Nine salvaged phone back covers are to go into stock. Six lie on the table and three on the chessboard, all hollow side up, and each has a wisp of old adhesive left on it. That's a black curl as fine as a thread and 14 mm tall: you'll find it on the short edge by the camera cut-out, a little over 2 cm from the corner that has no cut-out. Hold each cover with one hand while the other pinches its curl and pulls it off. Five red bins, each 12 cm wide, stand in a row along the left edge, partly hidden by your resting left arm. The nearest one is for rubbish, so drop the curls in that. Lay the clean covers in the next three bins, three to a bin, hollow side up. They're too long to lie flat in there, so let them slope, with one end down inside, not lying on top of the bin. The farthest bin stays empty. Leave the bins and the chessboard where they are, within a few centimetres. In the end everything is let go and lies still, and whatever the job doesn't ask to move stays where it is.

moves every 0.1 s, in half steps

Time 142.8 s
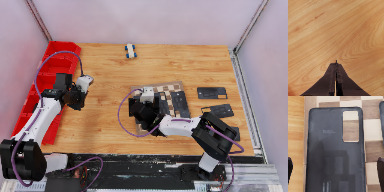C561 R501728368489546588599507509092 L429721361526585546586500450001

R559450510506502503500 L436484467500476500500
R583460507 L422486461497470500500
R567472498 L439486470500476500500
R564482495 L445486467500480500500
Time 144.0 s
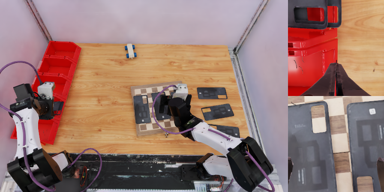C561 R537724368494546588600507503092 L396719348504587549600499492001

R528486501506490503500 L446492471501486499500
R540494499504490502500 L430492467501480499500
R531492501506492500500 L447492476503486500500
R515488502507492502500 L454506483503490500500
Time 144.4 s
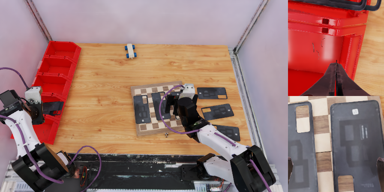C561 R544724368493546588600508504092 L386720342498588548600499506001

R506490500506490500500 L455516487503492500500
R507492502504492502500 L448528486504490499500
R508488503506494503500 L451528488504492502500
R503488503507496502500 L467528500507498502500
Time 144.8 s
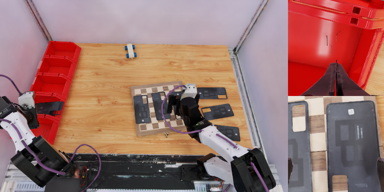C561 R545724368492547588600508505092 L379724338496589546599498514001

R497490500506494500500 L478524509508504503500
R496492501506496500500 L483526511508504503500
R494490503507496502500 L484524509508504503500
R494488503506496503500 L485518511507504504500
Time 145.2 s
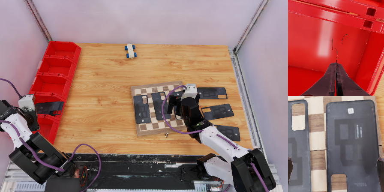C561 R546724368491547588600507506092 L377730337495589546599498514001

R496488504506496503500 L487508512510504505500
R494486505507496502500 L490508512508504503500
R497488506 L491508511508504503500
R498492504 L493512510506504503500
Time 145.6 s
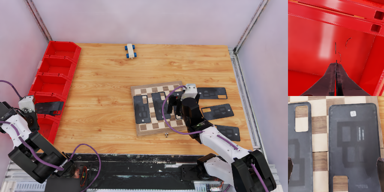C561 R545723368489545589599508508092 L376732337495588547599498514001

L493512510506504503500
L493506510506504503527
L493500510507504502527
L494496508507504502524
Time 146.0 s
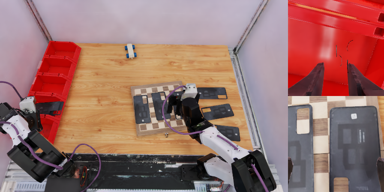C561 R545722368489544589599508508092 L376733337494588547599499514026

L497496508507504502500
L498496510504504502500
L500496508504504502500
L498496507
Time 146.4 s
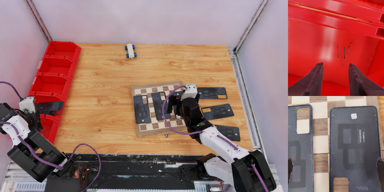C561 R545722368489544589599508508092 L376733338494588548599499514027

L498496507
L500496506
L500498503
hold
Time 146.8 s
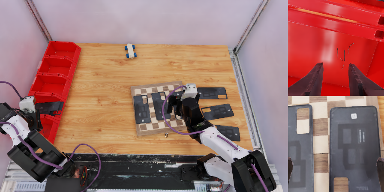C561 R545722368489544589599508508092 L376733338495587549599499513027

hold
L501476501
L506454500
L531420504501498499500
L556390508504498499500
L585406509504498499540
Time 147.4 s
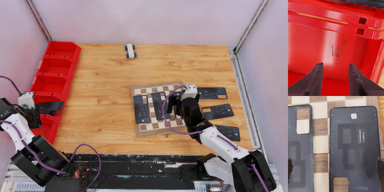C561 R545722368489544589599508508092 L379723341495585552600500510032

L600440499503496494540
L602476489497490491540
L598498485493486490527
L595510485493484490522
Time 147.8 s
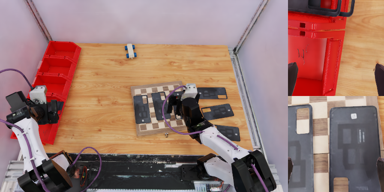C561 R545722368489544589599508508092 L396716343499582557600498504085

L591514486493482493511
L556512486493480496500
L551510490494478497500
L551512493497476497500
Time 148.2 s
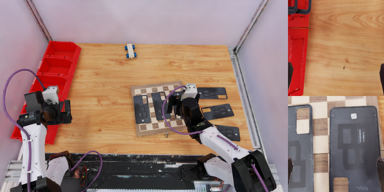C561 R545722368489544589599508508092 L408717343502583556600494505091

L571514497499480499500
L548508499503482500500
L542502507506478503500
L543504511507476502500
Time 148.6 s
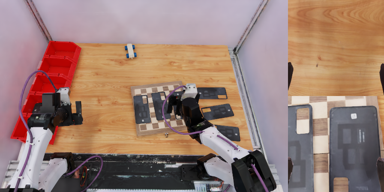C561 R545722368489544589599508508092 L420719342504583555600492504091

L566506515508480503500
L545506513507480502500
L539506515508474503500
L543504520510474502500
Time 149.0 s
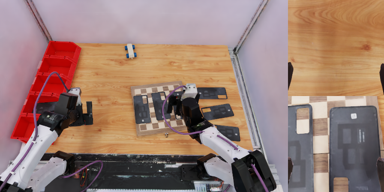C561 R545722368489544589599508508092 L432720342506583555600491503091

L563506521513478502500
L545502521513480502500
L543498526514476500500
L550494530516476499500
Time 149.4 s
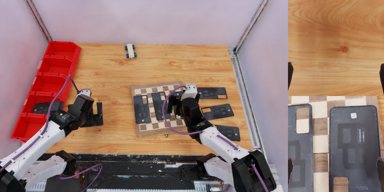C561 R545723368489544589599508508092 L442723342505583555600491504091

L571494529517480501500
L554486532518482499500
L557476537523480495500
L561474542524480494500
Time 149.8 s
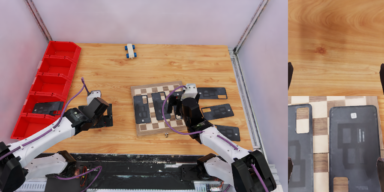C561 R545723368489544589599508508092 L452725343504583556599492506091

L581476540523484495500
L562480535520484495500
L560480535520484495500
L564478536521482494500
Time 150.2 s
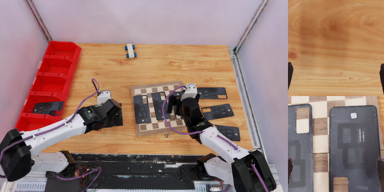C561 R545723368489544589599508508092 L463726344504582558599490506091

L584478537523486495500
L564480533520486495500
L563480532520486495500
L567478533520484495500
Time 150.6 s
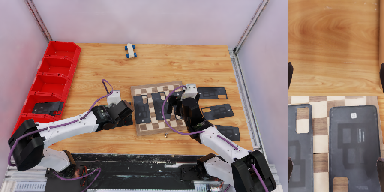C561 R545723368489544589599508508092 L474727346505580560599489507091

L587478534523486495500
L566482529520488498500
L560488529518488499500
L561490530518488499500
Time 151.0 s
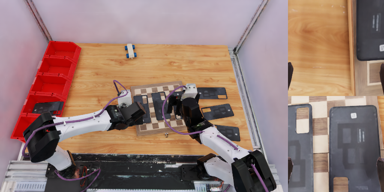C561 R545723368489544589599508508092 L485729347506579561599488507091

L574492532517488501500
L557494526515490502500
L542500524513490505500
L527504524511490506500
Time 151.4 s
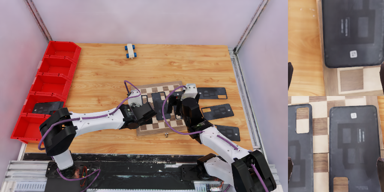C561 R545723368489544589599508508092 L495731349505578562599488507091

L526506522510490510500
L522510518508492512500
L514506515508492512500
L505502514510494510500
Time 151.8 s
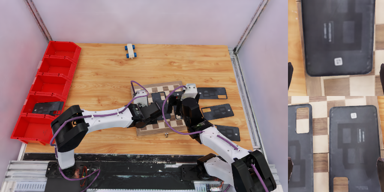C561 R545723368489544589599508508092 L500735350503580560599491508091

L501500513510494510500
L498500513508494512500
L501500513508494512500
L501502513508494512500
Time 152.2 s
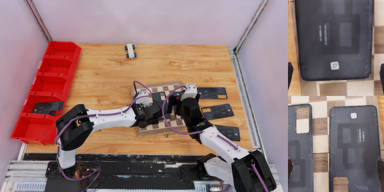C561 R545723368489544589599508508092 L501738351501580559599493508091

L497498511507494510500
L494492508508494509500
L493486510510494507500
L494484508510494505500
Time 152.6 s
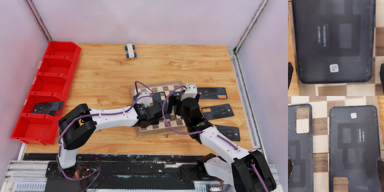C561 R545723368489544589599508508092 L501739351499581559600495508091

L495484510510494505500
L495484510510494505500
L495486510510494505500
L494492508508496506500
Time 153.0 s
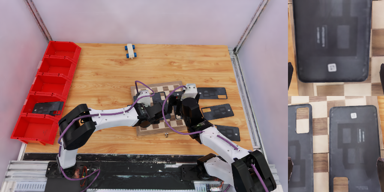C561 R545723368489544589599508508092 L502737351498580561599495509091

L491498505505498506500
L493502504
L497500503
hold
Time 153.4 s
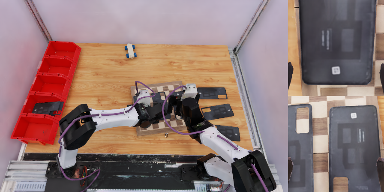C561 R545723368489544589599508508092 L501737352496578562599498510091

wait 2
L503506497
L506512497499502501500
L506514497
L507514499499502501500
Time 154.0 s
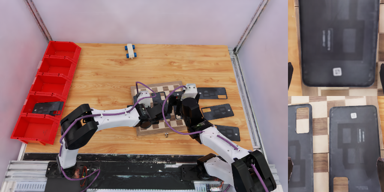C561 R545723368489544589599508508092 L500739352494578562599499510091

L506512497497502503496
L503514494
L499520493493502504492
L492526488491502505495
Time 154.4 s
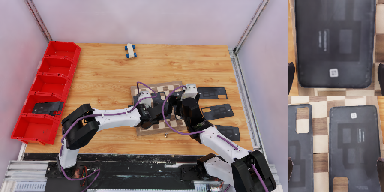C561 R545723368489544589599508508092 L501739352495578562600499510085

L491530487490502507493
L488532484488502508500
L488532484488502508479
L486532483488502508481
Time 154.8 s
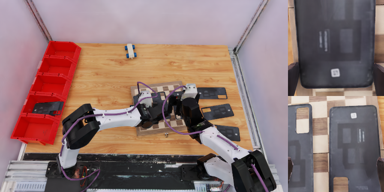C561 R545723368489544589599508508092 L502739352495578562600499510076

L485532481488502508486
L485532481488502508487
L484532482488502508487
L486518485491502505490
L488502487494502503490
L492474491497502497490
L496444496502502490490
L496446496502502490490
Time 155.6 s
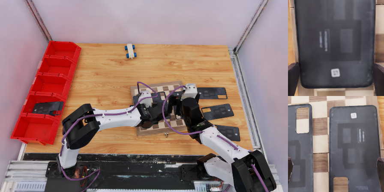C561 R545723368489544589599508508092 L501738352494578562600500510076

L497448497502502490490
L503454497503500489490
L504464499502500490490
L504468499502500490490
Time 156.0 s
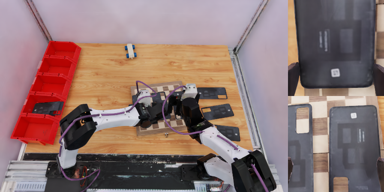C561 R545723368489544589599508508092 L500736351494578562600500510076

L506466500502502490490
L506468500502502490490
L506476500502502493490
L503492500
